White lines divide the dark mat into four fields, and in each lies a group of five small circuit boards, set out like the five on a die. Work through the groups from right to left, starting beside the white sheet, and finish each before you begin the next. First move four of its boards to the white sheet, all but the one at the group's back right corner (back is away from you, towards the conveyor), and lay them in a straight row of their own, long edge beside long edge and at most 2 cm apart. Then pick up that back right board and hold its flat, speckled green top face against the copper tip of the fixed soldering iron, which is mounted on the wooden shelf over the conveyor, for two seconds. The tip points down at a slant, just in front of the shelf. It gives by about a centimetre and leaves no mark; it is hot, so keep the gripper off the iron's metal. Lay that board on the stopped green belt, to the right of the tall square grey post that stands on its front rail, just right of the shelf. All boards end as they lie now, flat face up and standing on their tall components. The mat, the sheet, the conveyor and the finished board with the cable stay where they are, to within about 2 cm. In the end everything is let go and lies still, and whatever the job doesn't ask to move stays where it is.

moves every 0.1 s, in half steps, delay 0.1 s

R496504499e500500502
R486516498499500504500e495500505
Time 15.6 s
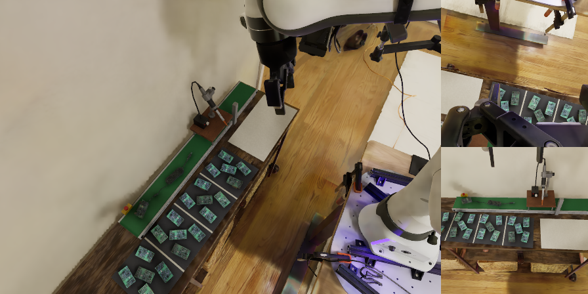C559 R539619350530593481462493408088e619538302

R468534496499500508500e491500509
R449558491498500512500e484502516
R430580484495500518500e477502521
R417600476493502519500e468504526
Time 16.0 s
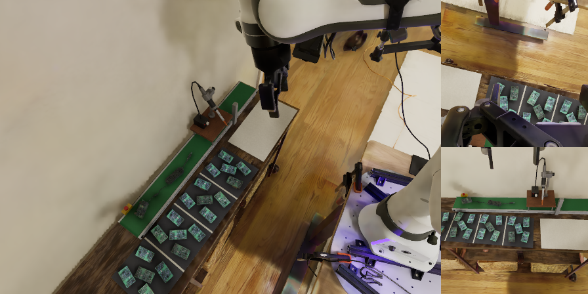C559 R535623350527595481464492407088e617539303

R409614473493504523500e462506527
R407624471495508523500e458506526
R407630469496510526500e452508524
R412634467501512524500e451510519
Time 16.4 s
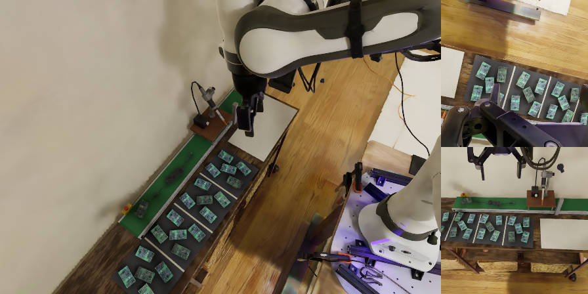C559 R521641347516597479464486408088e611540306

R420636468503516525500e447512515
R430634470505518523500e444514508
R441632477509520523500e443516504
R454626485513522522500e444516496
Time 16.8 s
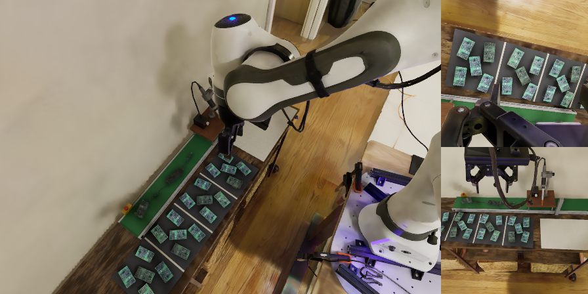C559 R508662343502598481461483409088e602542309

R467618493515524520500e443518490
R479606503520524519500e446518482
R492592513524522518500e449518477
R501578520526522518500e453518473
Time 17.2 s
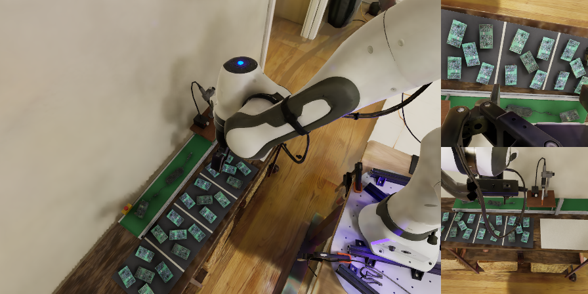C559 R503683343489599491454487412088e592545307

R509564525526520516500e460516472
R514550528524518514500e465516473
R518536531523516511500e471514474
R516524529521514511500e477510477
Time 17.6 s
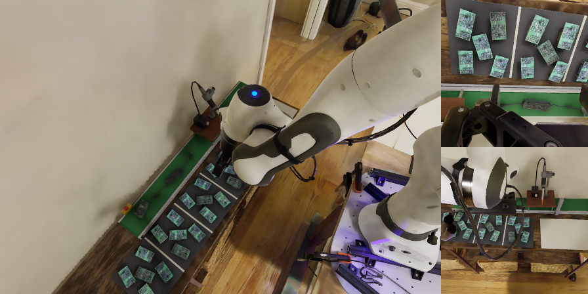C559 R504691346483598504449494414088e586547304

R515514524517512508500e485508480
R510506514513508508500e492504485
R507500507507506505500e497502490
R504498503503506505500
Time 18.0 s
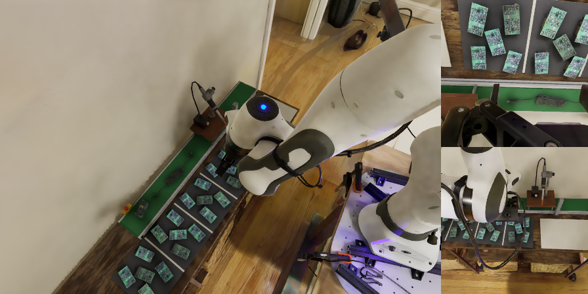C559 R506694350480597513446500416088e583549302

R504496501501506504500
R504496501501506504500
R504496501
R504498499
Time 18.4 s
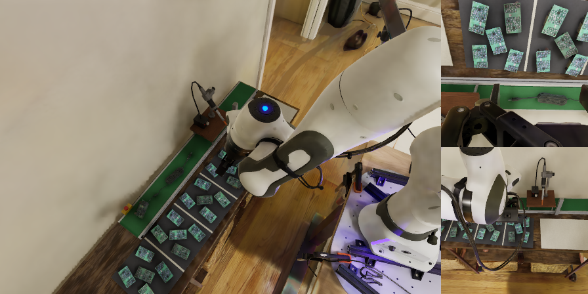C559 R506694350479597514445500417088e582549302

R503498496
R501498496
hold
hold
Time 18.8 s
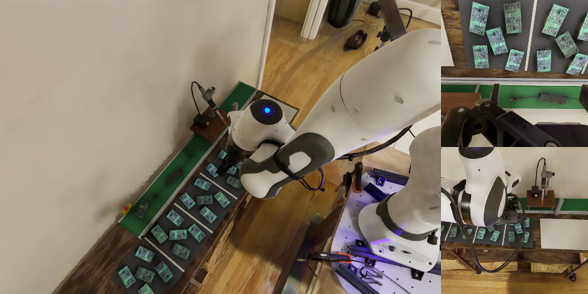C559 R506694350478596515444500417088e583549301

hold
hold
R493516509498502500469
R483534520498504498469
R473558533497508495471
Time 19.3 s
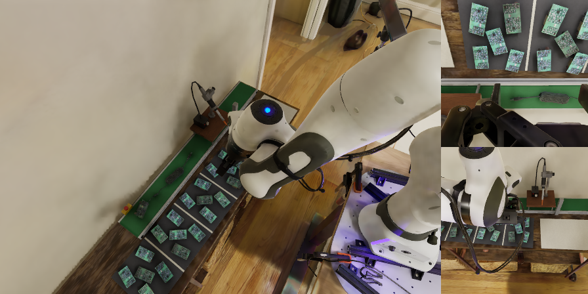C559 R506695350478597515442499418078e582550301

R461578547499510494488
R452592556499510494500
R447602557499510492500
R446608555497510492500
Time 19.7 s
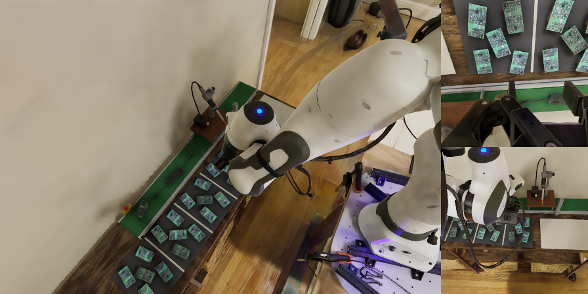C559 R503703355481597515435499424057e573556304

R446608553495512493500
R456584538495508495500
R457584534493510495500
R457584530491512495500
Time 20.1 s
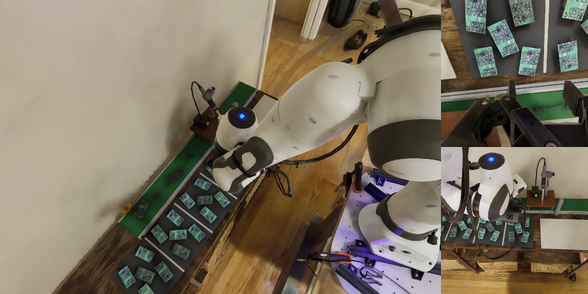C559 R499714362484597516432501427057e563565306

R458584528491514495500
R462574523490512497500
R469572520492508497500
R474568514492506497500
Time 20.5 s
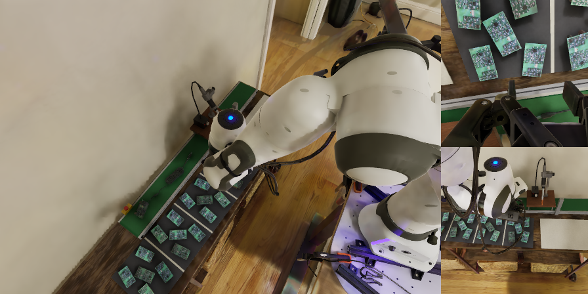C559 R495722366486598516427501431057e557573308

R479562509492506497500
R479556507492506497500
R481550505492504499500
R484544502492504499500
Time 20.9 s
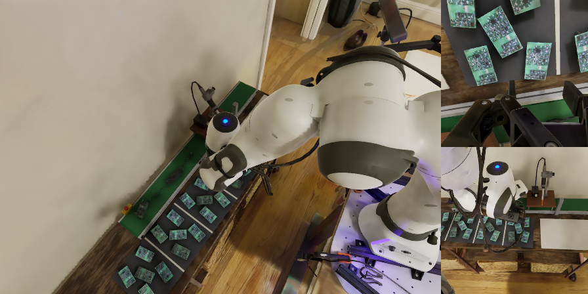C559 R493729368488598516426502433057e553579310

R488542500492502499500
R490542501492502499500
R490542501492502499500
R490540501494500499500
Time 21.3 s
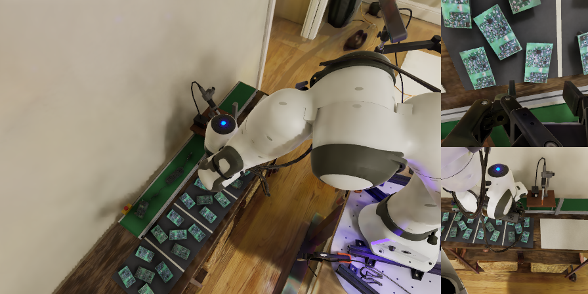C559 R492732368488598515425501434057e551582310

R490534501494500499500
R490528499494500499500
R490524499494500501500
R492522499494500501500
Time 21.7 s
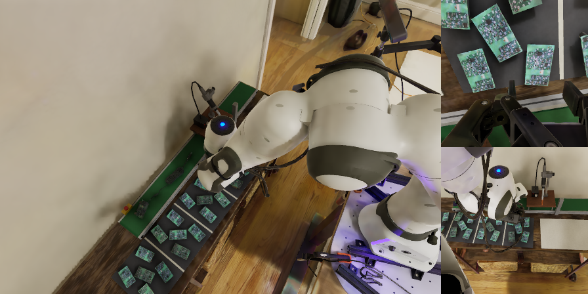C559 R492734368489598515425502434057e551584311

R492522499494500501500
R494518501
R496514501
R498508500
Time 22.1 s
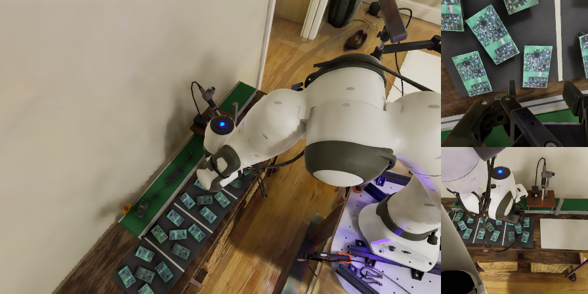C559 R491736368488598514424500435057e551585313

hold
R501498496
R501496496
R502496498
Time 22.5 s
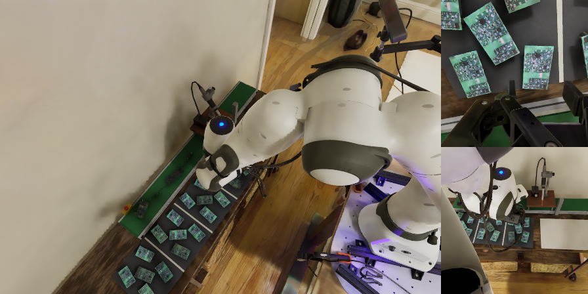C559 R491737368488598513425499434057e550586314

R502496498
R502496498
R502496498
R502496498
R502496498
R502496498
R502496498
R502496498
R502496498
R502496498
R502496498
R502496498
R504496499
R504498499
R504500499
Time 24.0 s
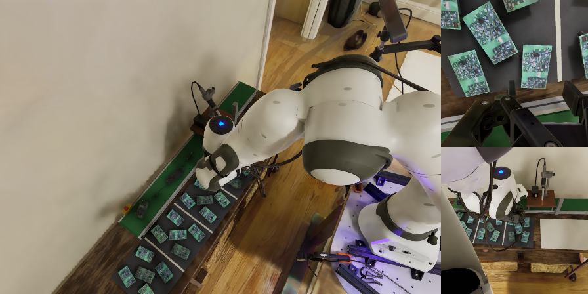C559 R491736368488598512425499434057e550586314

R506500499
R506500499
R504500501
hold
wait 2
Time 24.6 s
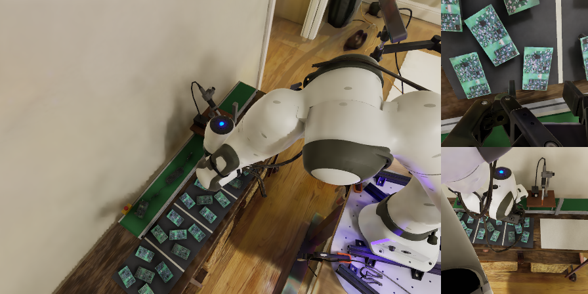C559 R491737368488599512425499434057e550586314

R495512503
R491524507
R491526507
R491536507
R491542507
R489546508
R485546508
R480546509
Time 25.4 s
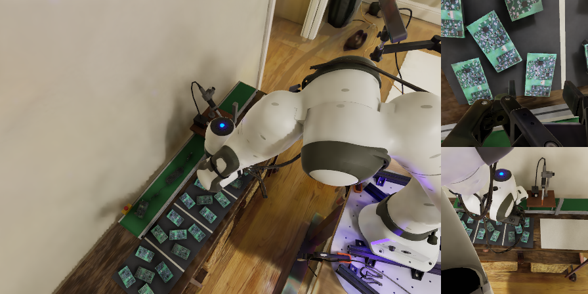C559 R493739368489599512425500434057e550587314

R478542511
R480538511
R484536510
R484532510
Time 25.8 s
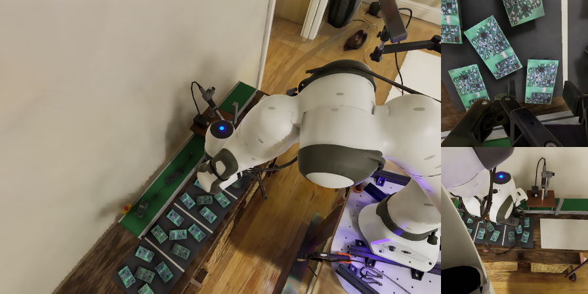C559 R493741367490599512425501433057e549588314

R484528512
R484524512
R482524514
R482522512
